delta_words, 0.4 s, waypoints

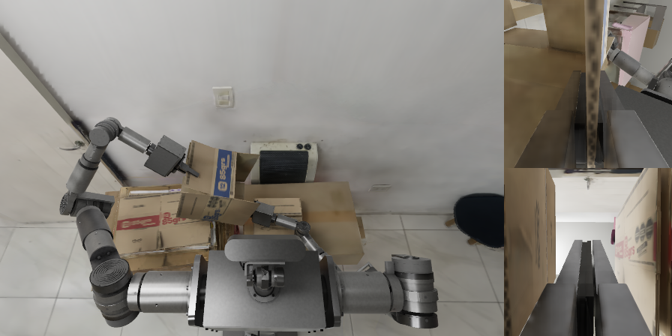R -80 1197 509, -95 -5 30, -5 100 1, 0. L -211 862 488, 79 55 -27, 57 -82 0, 2. Camera 1438, -1 86 51, 100 2 0

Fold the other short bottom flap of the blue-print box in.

R left 1 up 73 away 15 tipaway 1 L close 2
